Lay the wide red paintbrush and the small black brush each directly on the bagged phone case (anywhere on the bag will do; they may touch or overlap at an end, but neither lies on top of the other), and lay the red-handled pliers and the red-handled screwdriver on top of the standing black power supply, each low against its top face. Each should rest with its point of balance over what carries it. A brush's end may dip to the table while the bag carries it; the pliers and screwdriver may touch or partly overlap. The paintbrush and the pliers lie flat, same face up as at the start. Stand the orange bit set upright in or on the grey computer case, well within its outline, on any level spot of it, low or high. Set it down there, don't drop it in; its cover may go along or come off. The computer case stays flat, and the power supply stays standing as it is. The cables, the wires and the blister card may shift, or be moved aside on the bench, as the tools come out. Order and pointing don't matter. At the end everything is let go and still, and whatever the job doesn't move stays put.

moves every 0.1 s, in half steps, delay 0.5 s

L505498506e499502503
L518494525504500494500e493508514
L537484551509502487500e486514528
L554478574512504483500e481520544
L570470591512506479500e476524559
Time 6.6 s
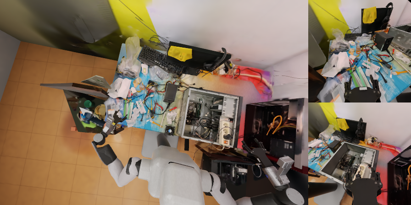C584 R643676207487558580599501516070e622687100 L434740253544558569584502445071e441715135

L588462601513506476500e474526573
L599458606511506475500e470524584
L610458606506510475500e466518595
L615460602502510479500e464512604
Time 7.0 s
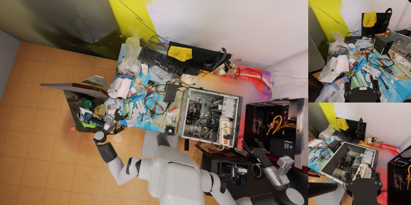C584 R643676207487558580599501516070e622687100 L440738261548551571583498445071e438717140

L616466594496510486500e466502608
L614476582492512493500e465492611
L603488572488510499500e465480611
L589502560485506507500e466470604
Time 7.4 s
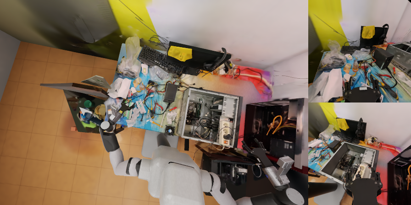C584 R643676207487558580599501516070e622687100 L458730282558536573580488442071e433720155

L569516550482504515500e468460598
L546528538481502522500e468452589
L517538532479498527500e470444580
L492542526481496531500e472442568
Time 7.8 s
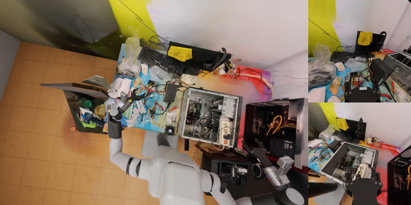C584 R643676207487558580599501516070e622687100 L480725299565536567576478439071e426719176

L466542522485492533500e475440555
L449538519485490533500e476442544
L440534512486488533500e479446536
L437526511489488529500e483454525
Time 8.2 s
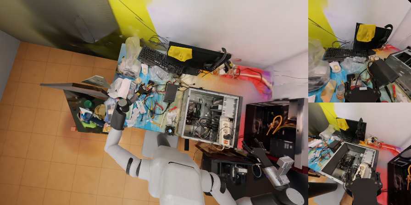C584 R643676207487558580599501516070e622687100 L489731307559553561579479442071e420711193

L441520505491492524500e486462517
L452514505494494516500e490472511
L469508503496494511500e494482505
L487504500498498505500e497492503
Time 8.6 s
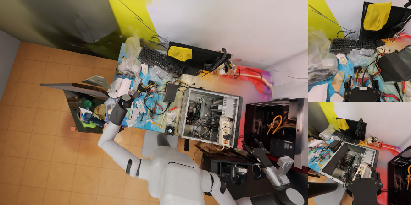C584 R643676207487558580599501516070e622687100 L480739311541571557586491450071e415700202

hold
hold
hold
hold
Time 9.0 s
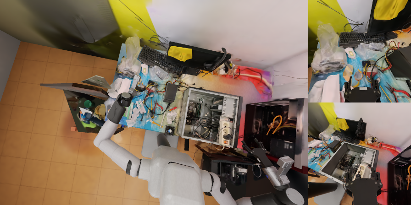C584 R643676207487558580599501516070e622687100 L471743312528578555589500455071e413694205

L501512506500500500479
L502522510500498500479
L505528511499498498486
L505522511
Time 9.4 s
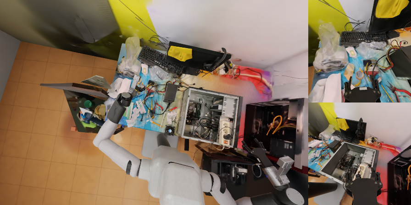C584 R643676207487558580599501516070e622687100 L471743312528579555589500454071e413694205

L503522512e503494512
L504524514e504492514
L501526513
L501522511
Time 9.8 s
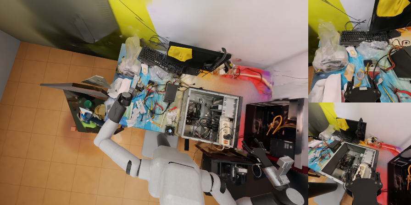C584 R643676207487558580599501516070e622687100 L471746313528579555589500455050e414695206

L504512505500500500460
L502502504500500500460
L503498501500500500462
L501498502500500500474
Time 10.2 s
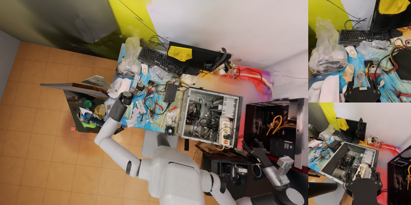C584 R643676207487558580599501516070e622687100 L471751315527579555589500455050e415695208

L501498502500500500474
L503498501500500500474
L505472502
L505446502500502500490
